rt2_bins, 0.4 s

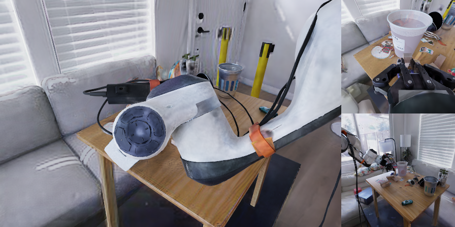R 683 187 57, 51 -64 -57, -78 -62 0, 24. Camera 332 591 434, 48 -70 -52, -82 -57 1

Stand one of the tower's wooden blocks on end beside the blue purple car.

0 128 128 128 129 130 128 108
